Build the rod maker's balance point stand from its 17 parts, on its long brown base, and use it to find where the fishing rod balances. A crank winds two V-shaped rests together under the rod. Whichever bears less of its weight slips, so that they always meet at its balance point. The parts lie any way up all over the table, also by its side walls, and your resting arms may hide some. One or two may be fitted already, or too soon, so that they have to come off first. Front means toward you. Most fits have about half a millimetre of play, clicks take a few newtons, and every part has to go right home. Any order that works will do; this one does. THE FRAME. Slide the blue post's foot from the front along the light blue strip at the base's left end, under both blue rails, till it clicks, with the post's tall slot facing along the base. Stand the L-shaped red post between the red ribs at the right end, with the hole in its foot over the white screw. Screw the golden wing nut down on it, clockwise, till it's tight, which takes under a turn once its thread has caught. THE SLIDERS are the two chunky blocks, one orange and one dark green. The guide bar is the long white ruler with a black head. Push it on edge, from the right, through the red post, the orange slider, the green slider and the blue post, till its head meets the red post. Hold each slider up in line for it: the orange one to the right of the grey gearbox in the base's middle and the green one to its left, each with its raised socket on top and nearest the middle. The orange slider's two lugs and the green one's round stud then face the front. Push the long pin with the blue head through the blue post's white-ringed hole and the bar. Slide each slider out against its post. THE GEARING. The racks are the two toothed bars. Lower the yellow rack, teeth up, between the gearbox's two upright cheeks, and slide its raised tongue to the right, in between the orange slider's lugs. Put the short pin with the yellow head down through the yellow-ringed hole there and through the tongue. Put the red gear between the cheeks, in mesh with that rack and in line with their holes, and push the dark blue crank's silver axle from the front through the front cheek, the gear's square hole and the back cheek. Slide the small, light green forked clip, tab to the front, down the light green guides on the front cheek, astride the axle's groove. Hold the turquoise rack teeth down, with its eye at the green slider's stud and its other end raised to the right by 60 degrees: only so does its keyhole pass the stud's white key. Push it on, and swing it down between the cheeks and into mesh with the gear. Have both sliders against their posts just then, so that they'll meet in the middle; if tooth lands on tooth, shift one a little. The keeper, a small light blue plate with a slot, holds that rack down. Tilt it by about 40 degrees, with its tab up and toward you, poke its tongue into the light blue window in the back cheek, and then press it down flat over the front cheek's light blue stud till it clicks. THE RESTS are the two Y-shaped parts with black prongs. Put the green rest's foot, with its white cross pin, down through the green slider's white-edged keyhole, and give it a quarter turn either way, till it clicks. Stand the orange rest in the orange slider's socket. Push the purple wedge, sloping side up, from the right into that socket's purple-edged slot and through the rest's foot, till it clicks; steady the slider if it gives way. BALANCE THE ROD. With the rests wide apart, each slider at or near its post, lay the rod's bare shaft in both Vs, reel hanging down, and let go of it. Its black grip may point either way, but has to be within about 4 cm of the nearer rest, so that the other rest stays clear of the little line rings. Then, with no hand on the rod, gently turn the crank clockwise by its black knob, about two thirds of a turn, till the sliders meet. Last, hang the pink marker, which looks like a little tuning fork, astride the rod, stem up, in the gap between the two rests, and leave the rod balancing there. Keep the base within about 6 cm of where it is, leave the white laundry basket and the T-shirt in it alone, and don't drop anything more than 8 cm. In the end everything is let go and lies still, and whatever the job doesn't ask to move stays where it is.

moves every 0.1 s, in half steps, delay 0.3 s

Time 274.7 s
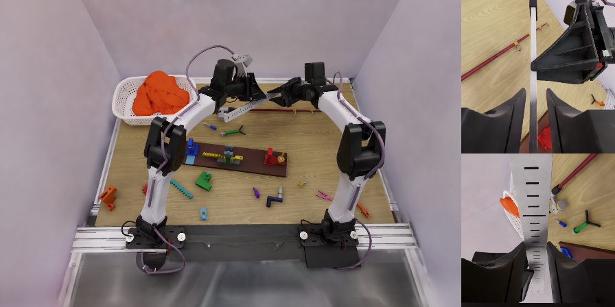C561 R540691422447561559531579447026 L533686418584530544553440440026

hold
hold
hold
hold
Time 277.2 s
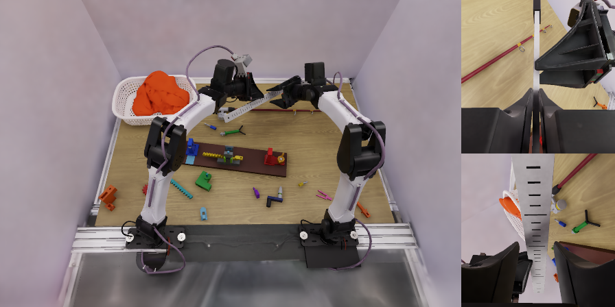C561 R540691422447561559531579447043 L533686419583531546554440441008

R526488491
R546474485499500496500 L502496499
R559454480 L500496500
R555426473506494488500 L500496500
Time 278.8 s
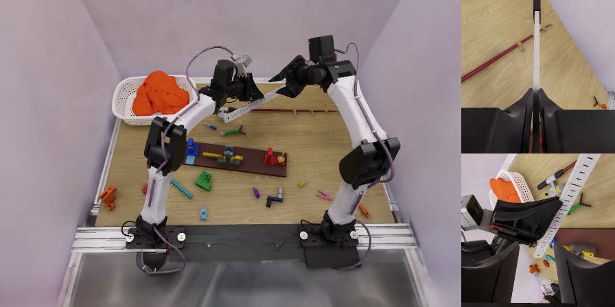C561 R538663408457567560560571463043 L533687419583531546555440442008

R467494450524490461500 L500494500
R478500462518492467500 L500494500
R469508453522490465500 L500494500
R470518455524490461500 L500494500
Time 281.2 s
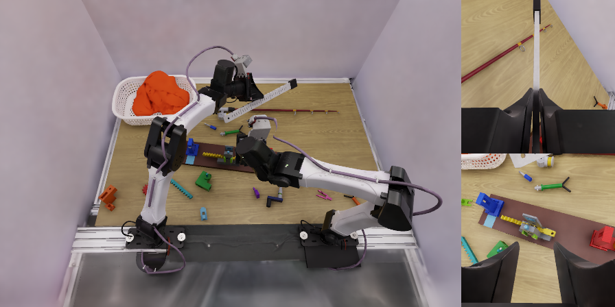C561 R512686357473545585596515522043 L533687419583531546554440441008

R536560464525504494500
R529550472521504495500
R534546478521506495500
R540544481522508499500
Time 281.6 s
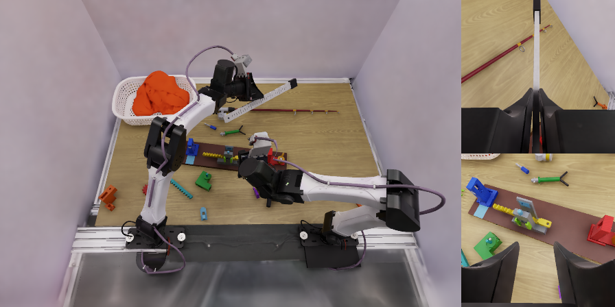C561 R515696350472538588596509526043 L533686419583531546554440441008

R554560472522506497500
R544548479518506494500
R544542483518506497500
R548542485519506499500
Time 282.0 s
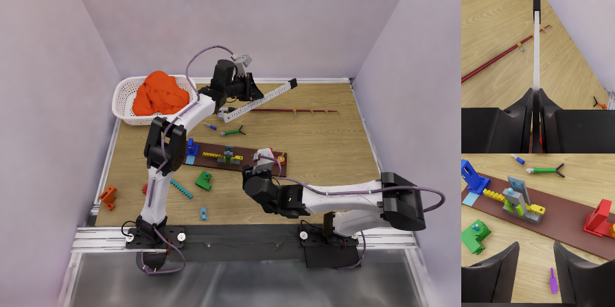C561 R518703345472533590596505528043 L533686419583531546554440441008

R556554482518506497500
R554550486517506496500 L498488497501504502493
R541536493514508500500 L495474493504506502493
R530526498512508499500 L522464482511514505493
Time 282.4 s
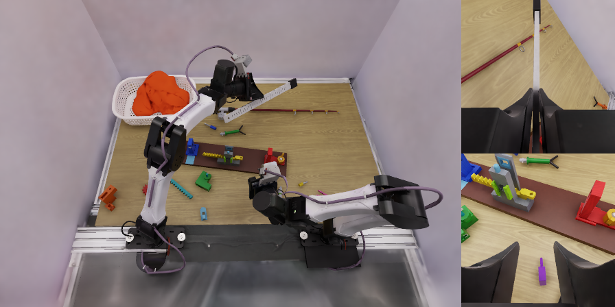C561 R526713341471528592595501530043 L533686419583531546554440441008

R524518503508506497500 L551452471517524507493
R520508503506506498500 L559450473519526506493
R520508503507506495500 L578470462520532508493
R522512504504506492500 L589514456514534512493
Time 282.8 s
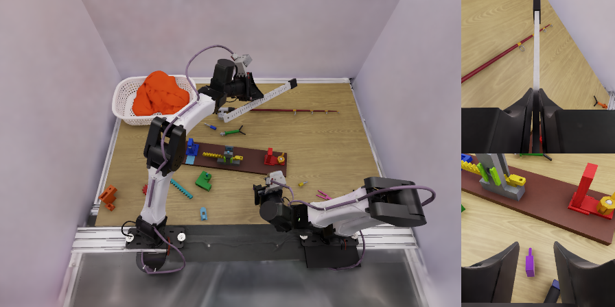C561 R528716339471524593596501529043 L533683419584530546554442439008

R524514503504506492500 L592550457510532517493
R521514502503504490500 L596576459508532519493
R516510501503504493500 L592590457507530520493
R507506500 L591586455508530519493
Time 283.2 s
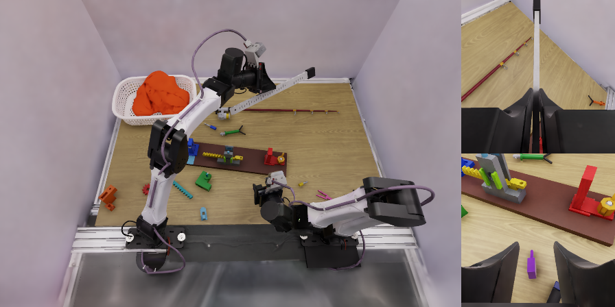C561 R528716340472522593596503529043 L543669414589522540545452425008

L562572470506522515493
L563568468508522514493
L562570463509524513493
L577574457513526511493
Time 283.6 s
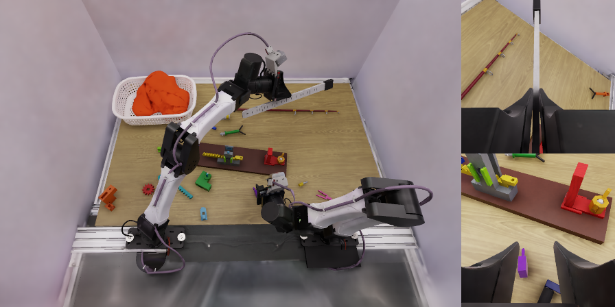C561 R531717340475522594596499526043 L559673406593524529536461415008

L562576463508522511493
L566584455508524511493
L567580452510524510493
L572578453514526510493
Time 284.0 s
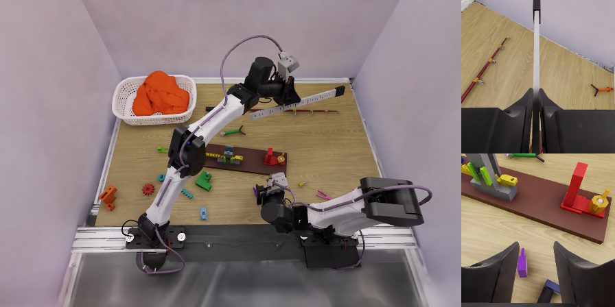C561 R531717340475522594596499526043 L565675402594524524531467411008

L558570464510522507493
L560574457512522506493
L558582451512522506493
L566584448515524507493
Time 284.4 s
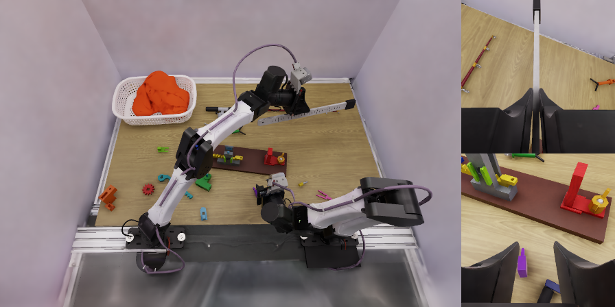C561 R531717340474522594596499526043 L576680394596524515521475406008

L556584458512520506493
L557596452510522507493
L554596449512522506493
L559592445517524503493
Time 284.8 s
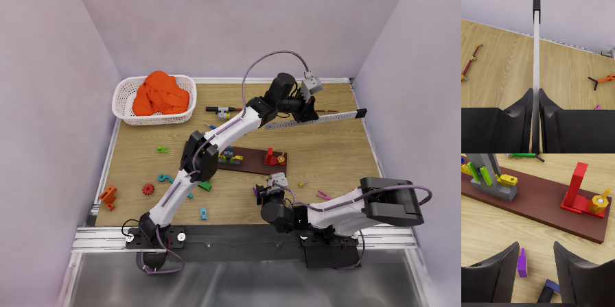C561 R531717340474522594596499526043 L582683388597524510515480403008

L547588456513520505493
L546604448512522506493
L543616443512524506493
L541620441515524507493
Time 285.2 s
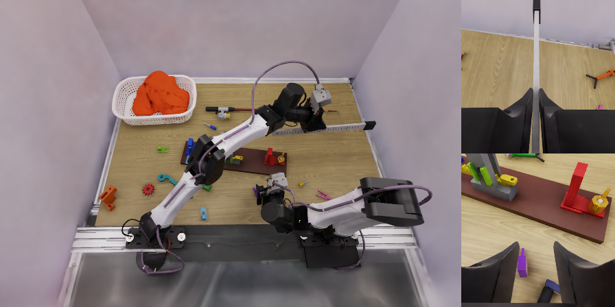C561 R531717340474522594596499526043 L590688380597522503506489401008

L534610451510520507493
L522610452509518506493
L510606459507518507493
L501604463506516505493
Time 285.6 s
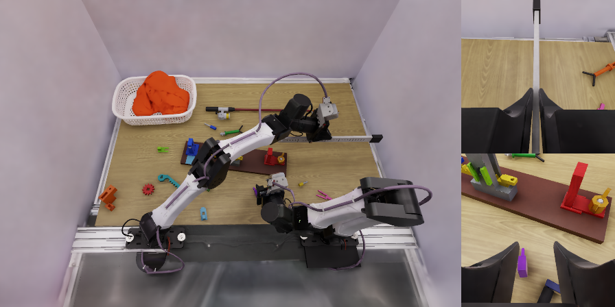C561 R531717340474522594596499526043 L595695373597523497498495400008

L501574467508514501493
L504548470510514497493
L506528471509512496493
L503514476508512497493
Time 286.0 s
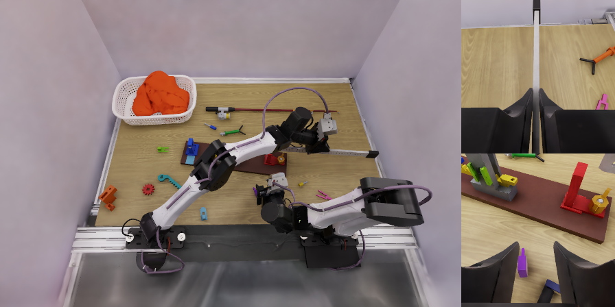C561 R531717340474522594596499526043 L594708368596526492493496400008

L497512478506510498493
L490510483506510498493
L487508482505508497493
L487500485505508497493
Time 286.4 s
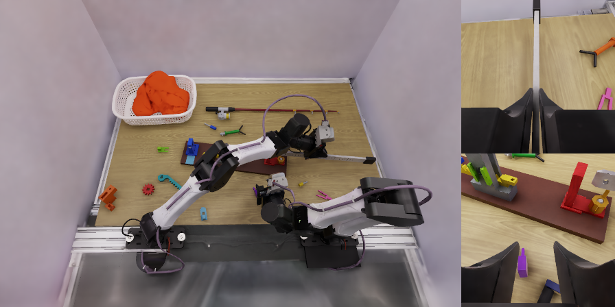C561 R531717340474522594596499526043 L594712366596526491491499400008

L492490489505508494493
L496484491505508494493
L499484491505508497493
L499488491503506498493
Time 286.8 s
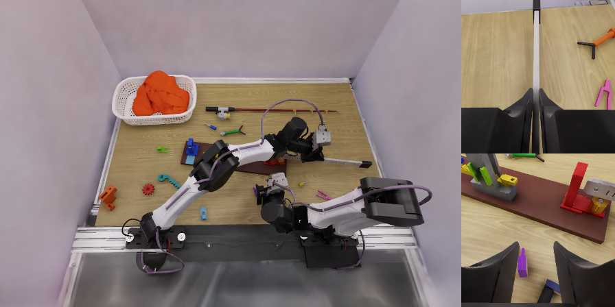C561 R531717340474522594596499526043 L592716365596527490490498401008

L499494491503506498493
L497494492503506498493
L498496494502506499493
L499496496
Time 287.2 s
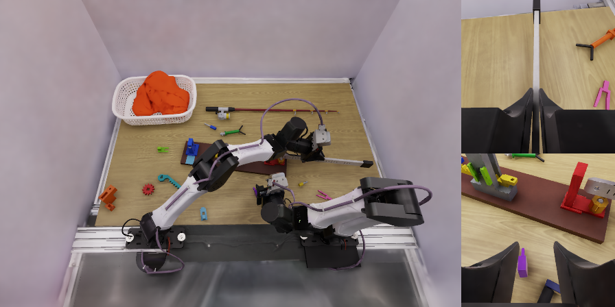C561 R531717340474522594596499526043 L592714364596526490489500401008

hold
hold
hold
hold
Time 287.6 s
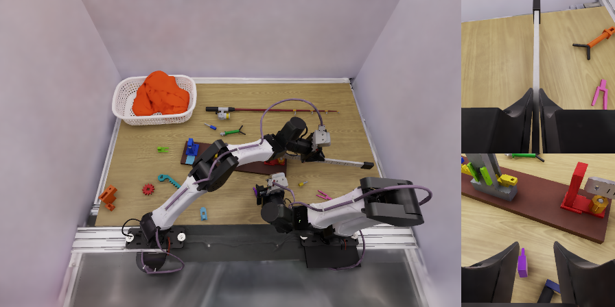C561 R531717340474522594596499526043 L592714363596525487486501401008

hold
L495498503
L490496503
L490496503
L490498500
L491504501
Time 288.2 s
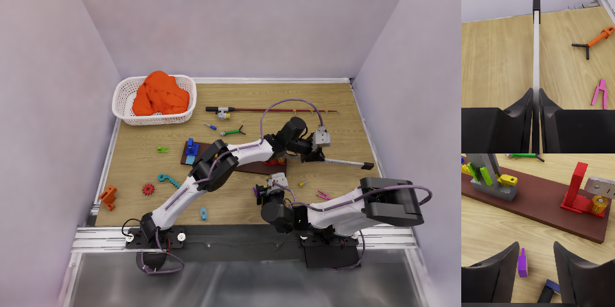C561 R531717340474522594596499526043 L592713363596525487486501401008

L491514501
L491520501
L491520501
L491520501
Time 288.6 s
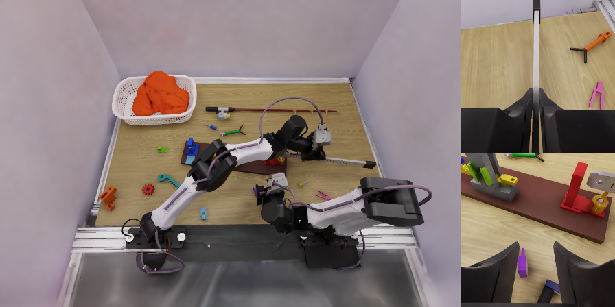C561 R531717340474522594596499526043 L592710363596524486486502401008

L492516503
L495510503
L498502504
L498500504
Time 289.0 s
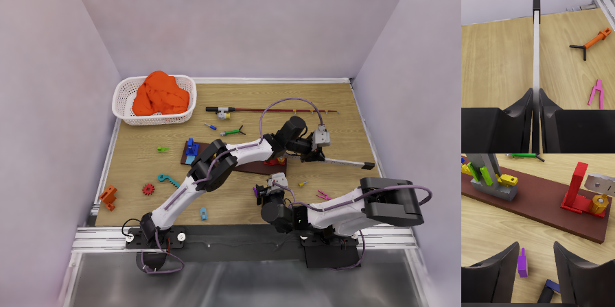C561 R531717340474522594596499527043 L591713362596525486485501401008

hold
hold
hold
hold
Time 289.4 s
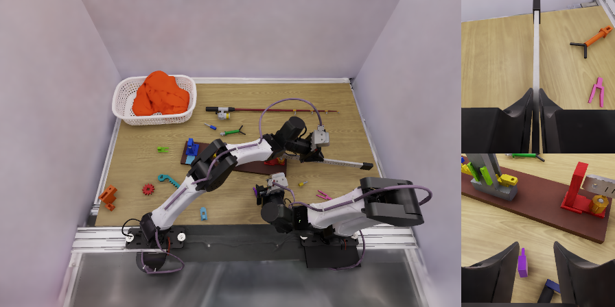C561 R531717340474522594596499527043 L591713363596525486486500401008

L498498501
L495498503
L493498505
L492496506
L490494507
L491494504502498499493
L492496503
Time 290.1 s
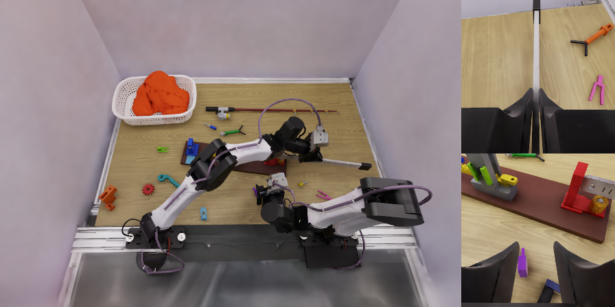C561 R531717340474522594596499527043 L590714363596526487486500401008

L492498503
L495500503
hold
hold
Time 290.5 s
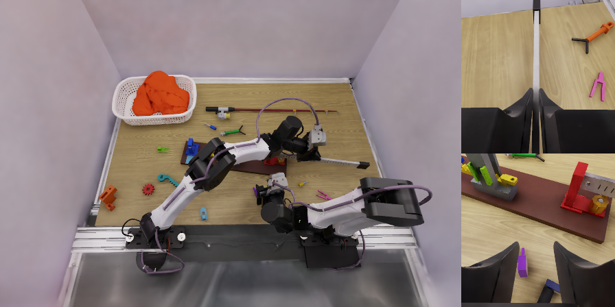C561 R531717340474522594596499527043 L588713364596526487487501401008

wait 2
L496500501
L490502503
L481502504
L476502505
L466502504
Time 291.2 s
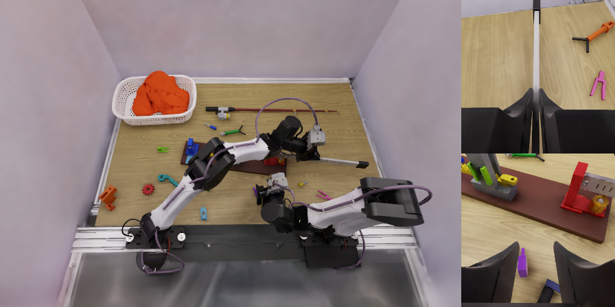C561 R531717340474522594596499527043 L587713364596526488487501401008

L459502505
L468500503
L470500502
L476498500
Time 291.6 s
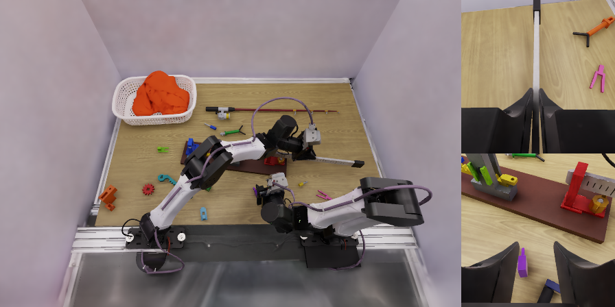C561 R531717340474522594596499527043 L582714365596526489488500401008

L473498500
L478500501
L483500500
L486500498
